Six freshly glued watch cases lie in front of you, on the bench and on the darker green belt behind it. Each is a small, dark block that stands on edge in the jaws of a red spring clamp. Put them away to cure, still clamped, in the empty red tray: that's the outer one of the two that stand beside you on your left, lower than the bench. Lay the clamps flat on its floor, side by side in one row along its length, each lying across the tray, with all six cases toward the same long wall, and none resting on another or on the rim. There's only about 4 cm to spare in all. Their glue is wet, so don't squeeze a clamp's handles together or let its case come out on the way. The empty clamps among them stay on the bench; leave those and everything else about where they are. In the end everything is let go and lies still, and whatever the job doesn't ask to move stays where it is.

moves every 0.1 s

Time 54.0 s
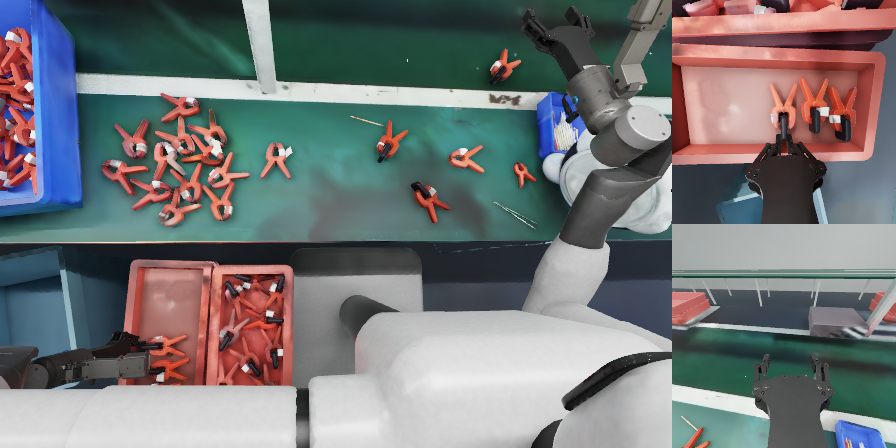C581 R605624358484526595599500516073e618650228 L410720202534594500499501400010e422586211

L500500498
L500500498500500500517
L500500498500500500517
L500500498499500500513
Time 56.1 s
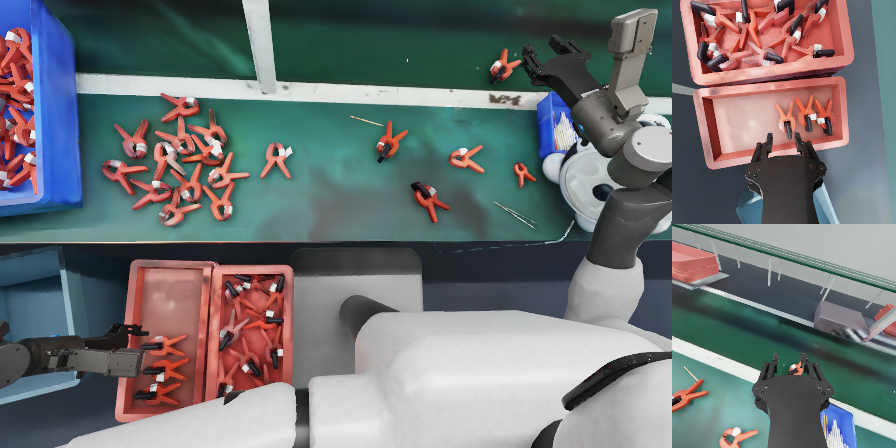C581 R603629345477538590592479533041e635646221 L418700207539592488486493401040e424569198

R495506487498493491500 L520482514498504497500e503486499
R495507486497492489500 L525480516499505496500
R494508487497492490500 L525482517499505497500
R495507489498493490500 L526484518499505497500
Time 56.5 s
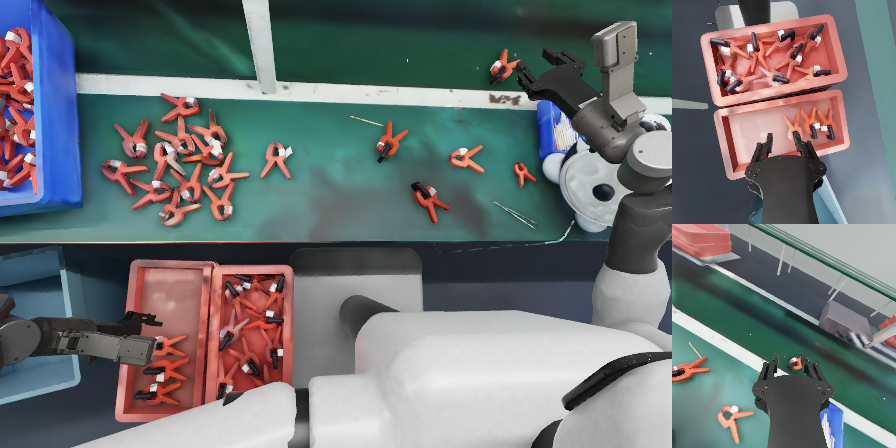C581 R602632341474544586586469542041e644642220 L427694213541590483480491402040e425564197

R495506490498492489500 L527484518500505497500
R494506491497492489500e526481505 L527485517500504497500
R495505494498492489500 L527486518500504497500
R494506495498492490500 L528488518500504497500
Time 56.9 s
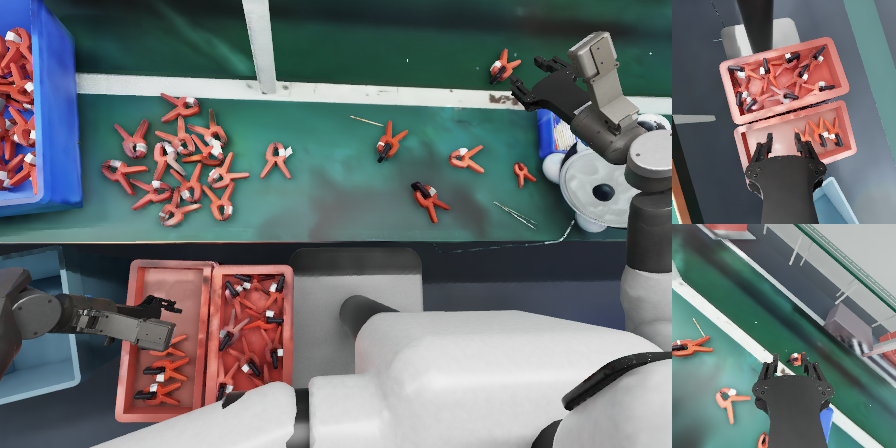C581 R599635337471552580573458553041e655634222 L439687221545587480473492404040e426562196

R494506496498492490500 L528488518500504498500
R495506497498493490500 L528489518500504498500e500495506
R496506498498493489500 L529489519501503498500e500496507
R496506500497492489500 L529490516500503498500
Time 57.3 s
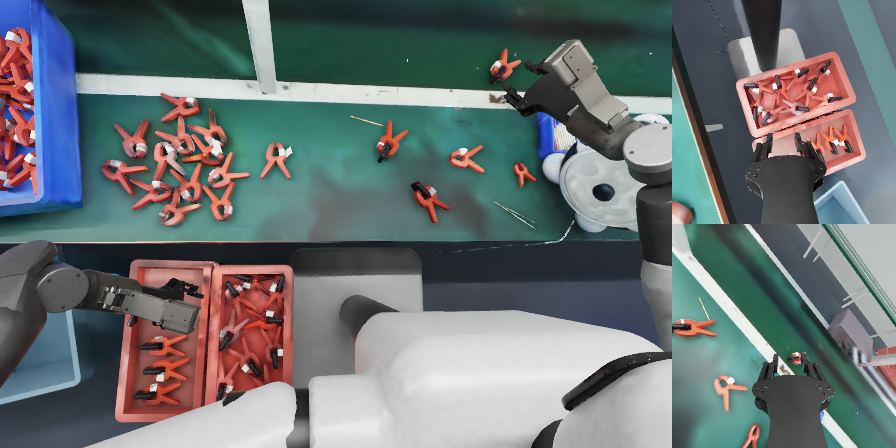C581 R597638335471559575560450562041e661627226 L451682229546586478469493405040e426561197

R496506501497492490500 L530491516501504497500
R497505502498492490500 L530492518501504497500
R496506502498492490500 L530492519501503498500
R497505504497493490500 L530492519502503498500
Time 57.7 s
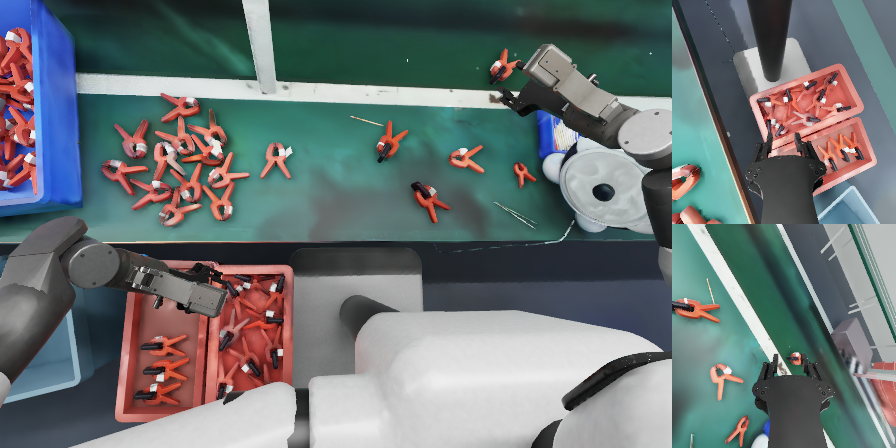C581 R595640336471566570544445571041e664620233 L463679236548585477465495407040e425563199

R497505504497493490500 L531492518502503498500
R498505506498492490500 L531492519502503499500
R497506506497492490500 L531493519502503499500
R499505506497492490500 L531493519502503498500
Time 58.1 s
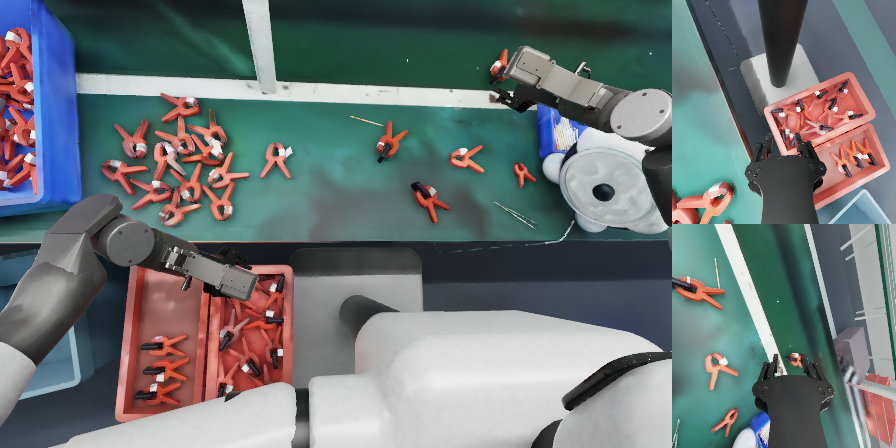C581 R594642338474573563527443577041e665614241 L475676243548585477461497408040e424568201

R498504507497492490500 L531493518502503498500
R499505507497492490500 L531494519502503499500
R498505507497492490500 L531494519502503499500
R500505508497492491500 L532494519503503499500
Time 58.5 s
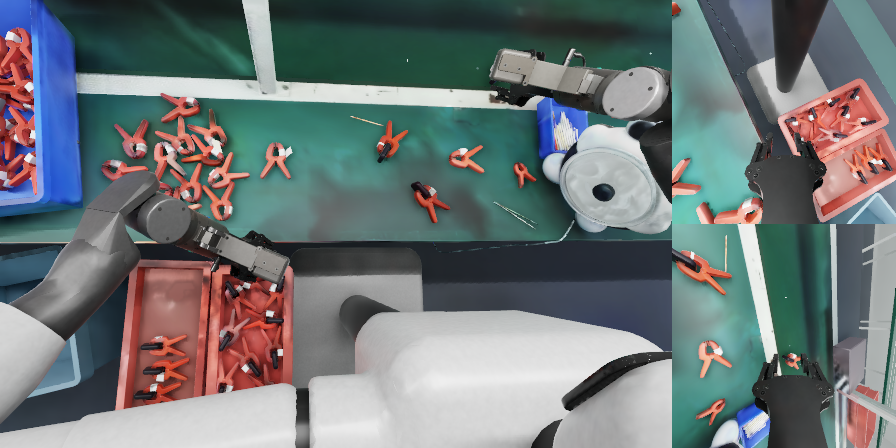C581 R593645340477579557509444582041e663609248 L487674251548585478458500409040e422575207

R499505508497492491500 L532494518503503499500
R501505509497492491500 L531494518502503499500
R500505508497491491500 L531495519502503500500
R503505509496492491500e495482517 L531495519503503500500
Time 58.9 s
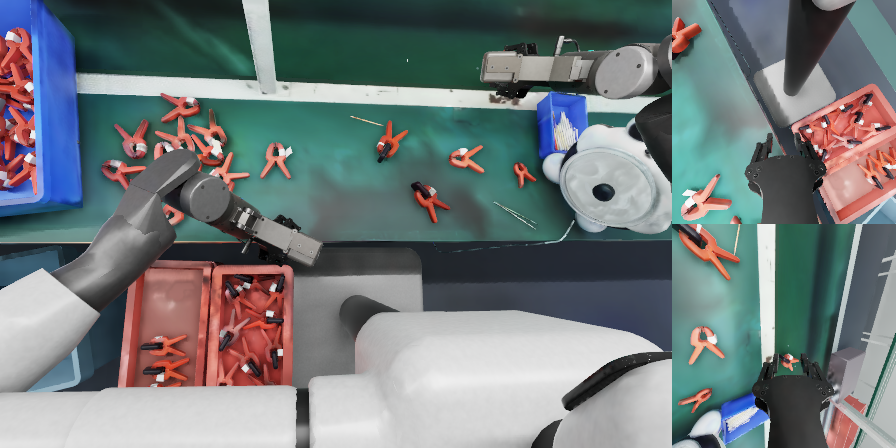C581 R593647343481584550491447585041e661605254 L500672258547585478455502410040e422585214

R502506509496492491500e495479517 L532495518504503500500
R504505509497492491500 L531496518503502500500
R504506508496492491500 L531495518503503500500e509533524
R505505509496492491500 L530495519503503501500e512533525
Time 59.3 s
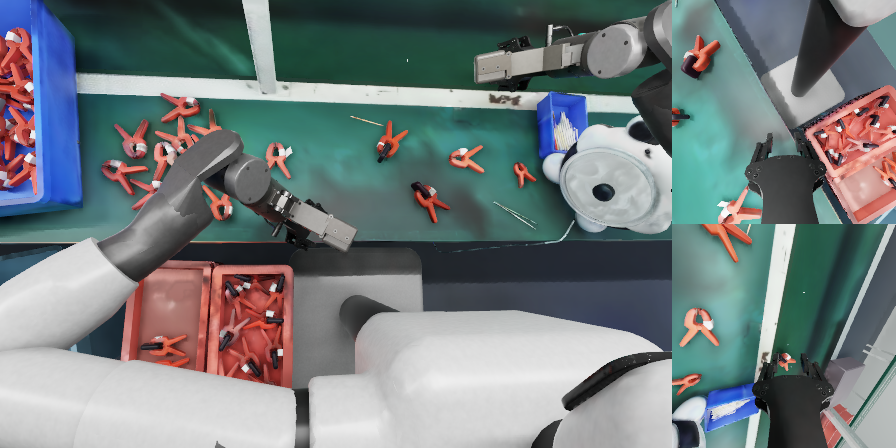C581 R594649346486589543474455585041e658599261 L512670265545587480452505412040e425596224

R505505509496491491500e492481515 L533496518503502500500
R506506508495491492500e493478514 L532496519503503501500
R508505509496492491500 L531496518503503501500
R509506508496492492500 L531496518503503501500
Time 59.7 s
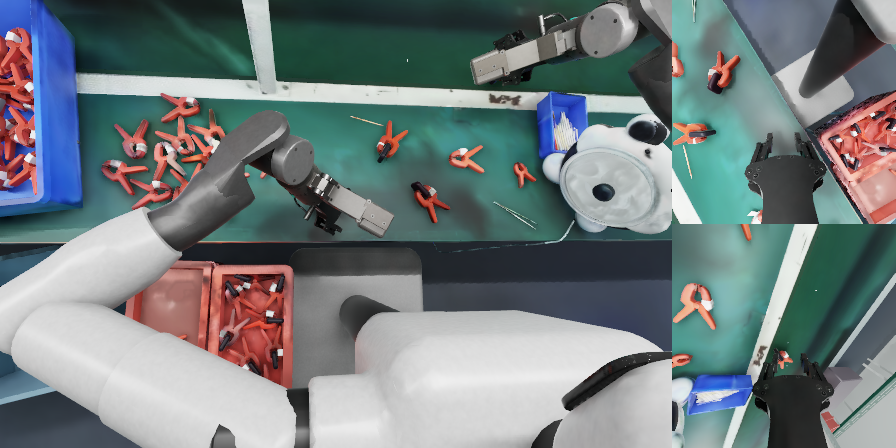C581 R596652349492593536457464583041e654593266 L524669273543588482449507414040e432606237

R508506508495491492500 L530497518503503502500e520505538
R510506508495492492500e489481512 L531496519503504503500e522498540
R509506508495492493500e490478512 L530496519504504504500
R513506508496491492500 L530496519504504504500
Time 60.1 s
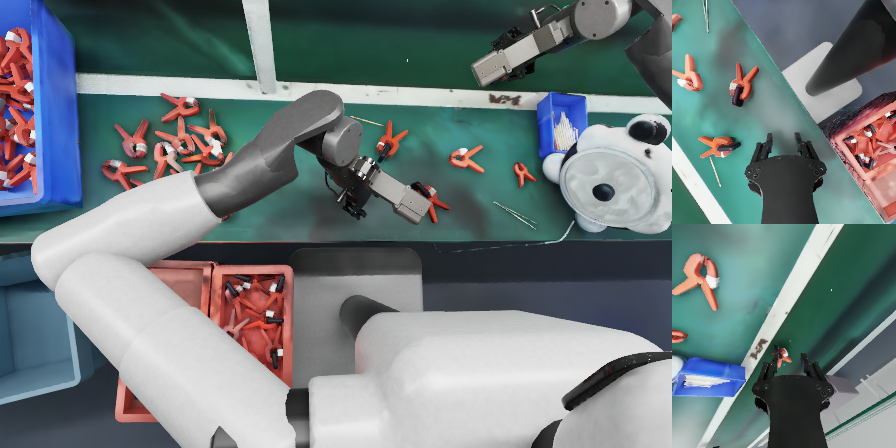C581 R600655352497596528443475578041e649587271 L537667280538591484445509417040e442608252

R513507506495491492500 L530496517503504504500
R513508505495492492500 L530496519503505505500e532487538
R513507505495492493500e487484509 L530496518504505506500e533480538
R508504503497495496500e492481506 L516497513504503505500
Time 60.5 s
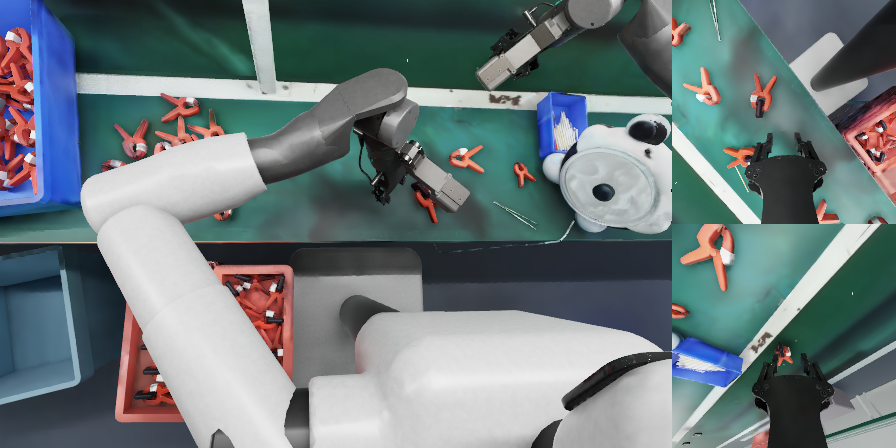C581 R603658353503598521432486572041e645584274 L548666286532594485440508421040e453605265

R511503504498496496500 L514498510502504504500
R510505502497494496500 L516499512502504505500
R508505502497495496500 L518497512503504505500e526477522
R505503501498497497500e492487505 L511499507502502504500e516474517
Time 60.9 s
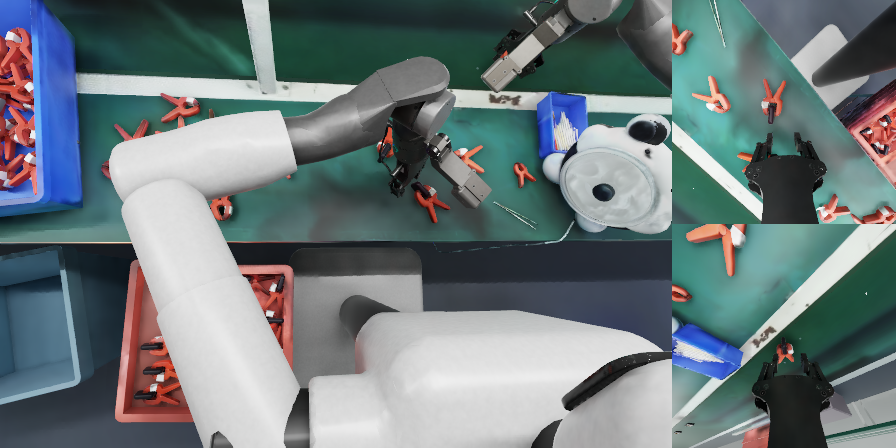C581 R606660354506598518426492567041e642581276 L555665290525596486435506424040e463599273

R505503501498498498500e492485504 L506499509502503505500
R508502502498497496500 L507500507501504505500
R506503501498497497500 L508500506501503504500
R504502501499498498500 L506500505501503504500e515478510
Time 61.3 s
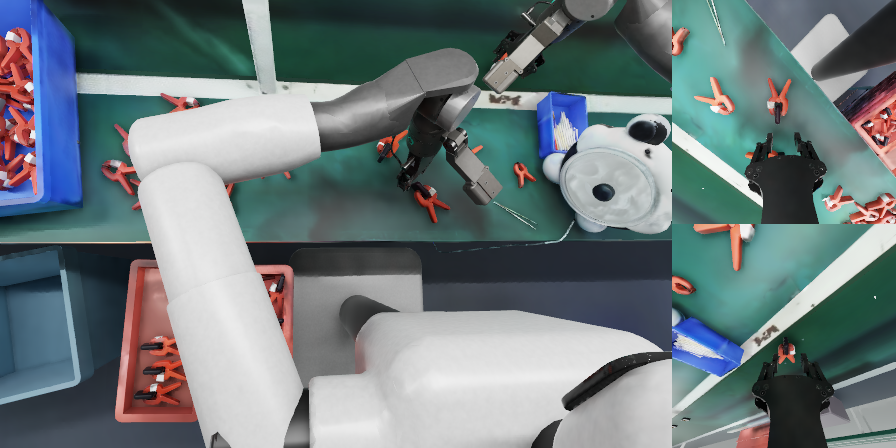C581 R608661355509598516423497564041e640578277 L558665292519597486431503427040e469594277

R504502501499499499500e495490502 L505500504501502503500e514474509
R503502500499498499500e493488502 L502499507503502504500
R506500501499498498500 L503500505502502503500
R504501501499499498500 L504500504501502503500
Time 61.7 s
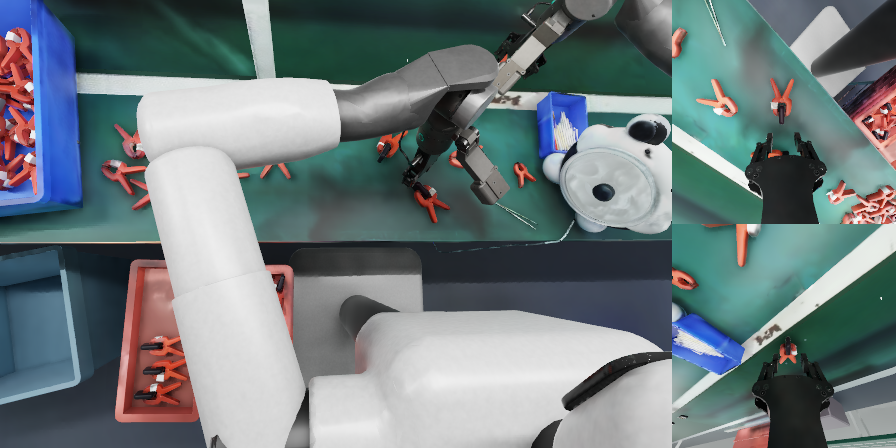C581 R609661355510598514422499562041e638575278 L559664294514598488429501429040e474587280

R502501501499499499500 L503501504500502503500e513480505
L502501502e509481503
R502501499e497493501 L498500505
Re497493501
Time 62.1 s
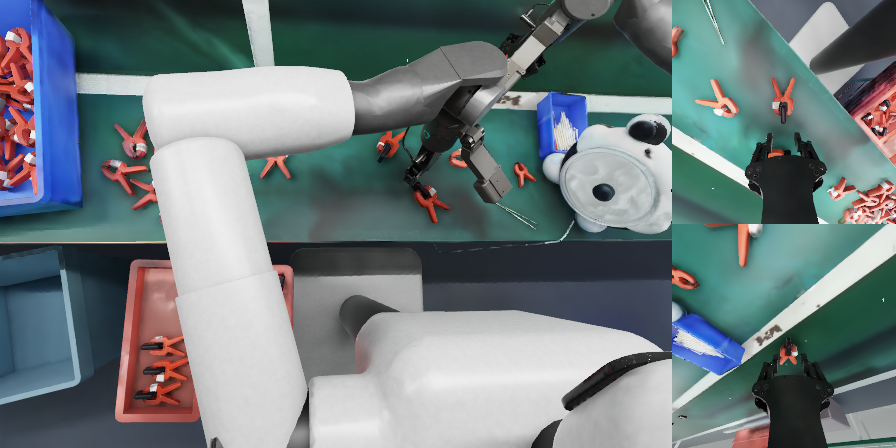C581 R609662354510599513421499562041e637574278 L560664295512598487428500430040e477583281

R502499501
hold
hold
hold
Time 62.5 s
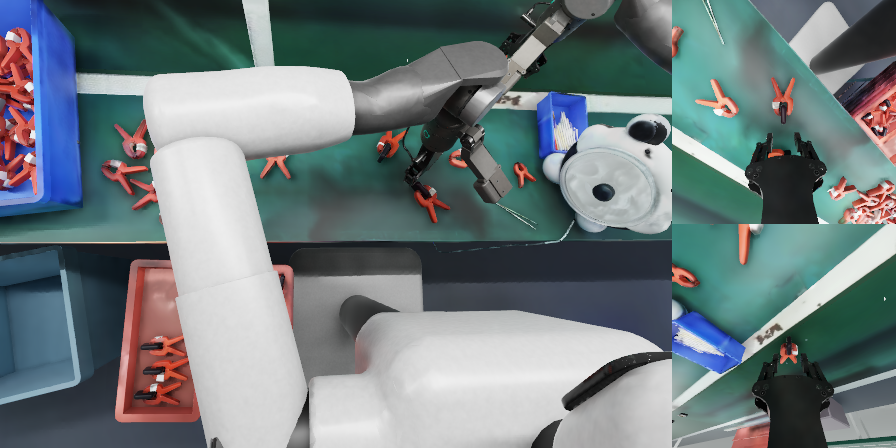C581 R610662355511599513421500562041e637574278 L560665295512598487428500430040e477583281

hold
hold
hold
hold
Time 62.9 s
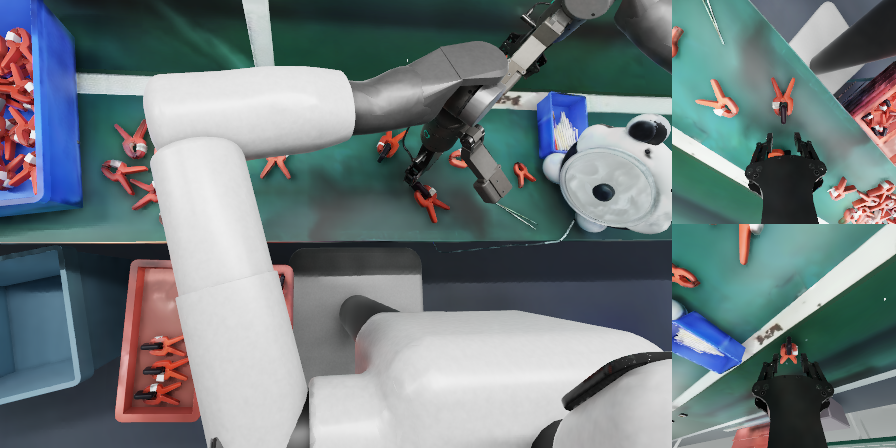C581 R610662355510599513421500562041e637574278 L560665295512598487428500430040e477583281

hold
R500511501 L501509498
R501520501 L502516497501501500500
R502522498 L501518496
R502518499 L501515496e506493502
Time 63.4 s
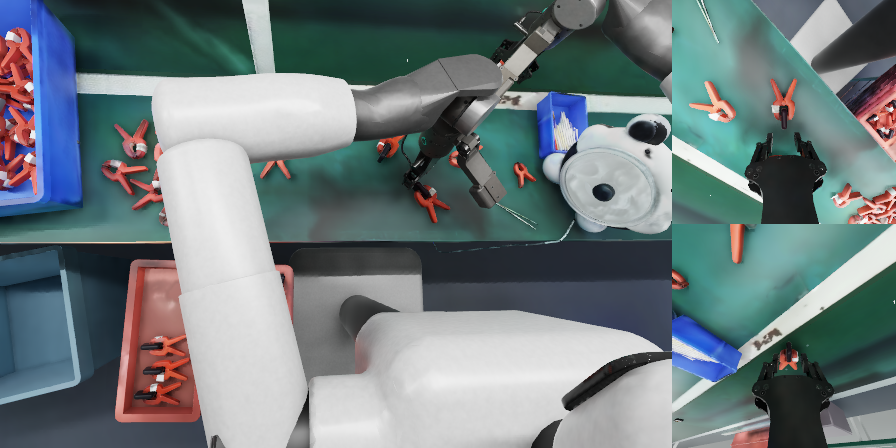C581 R609668355510599514421499561041e635576279 L561670294512598488428501431040e478584281

R502515500 L501512497e507489502
R502513500e494500502 L498509501
R502510500e494498502 L500507500
R503507500 L500506499
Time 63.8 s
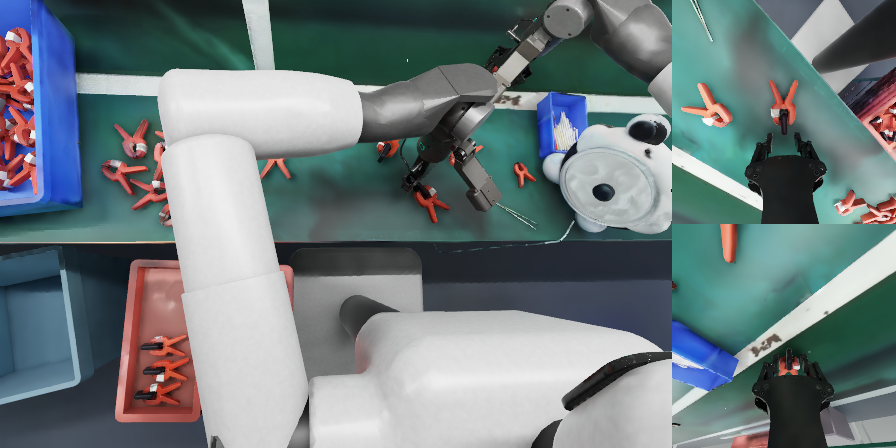C581 R610672355510599513421500561041e634577280 L561673294512599488428500431040e480582281

R502506500 L500506499e504494501
R501506500 L500506499e505492501
R501505500 L499503501
R501506500 L500503500
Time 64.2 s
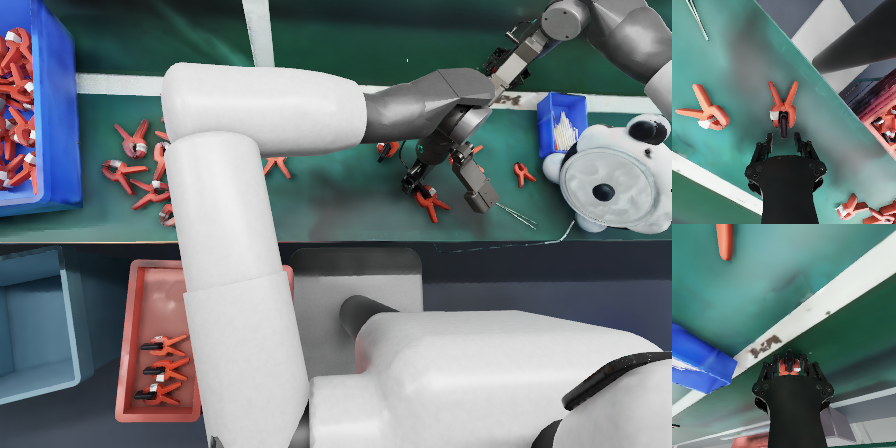C581 R610674355510599514421500562041e633578280 L561675293512599488428500431040e481581282

R501507500 L500504500
R502505499 L500503499
R501502499500500499460 L500502499499500500460e502495500
R501501499500500499460 L500501500500500500460e502495500
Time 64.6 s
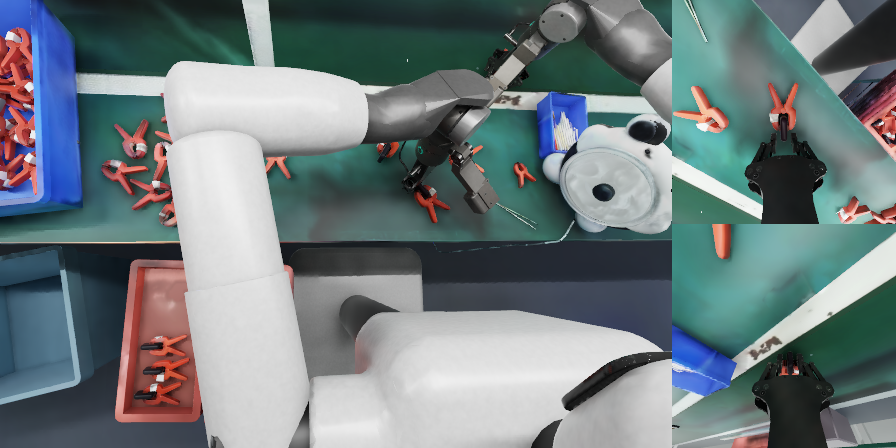C581 R610675355510599514421500562027e633579280 L562676293512598487428500431027e482580282

R500501499500500500474 L499500502501500500474
R500501499500500500491 L499500500500500500491
R500501499500499500490 L499500500500500500491
R500501500500499500490 L500500500500500500491
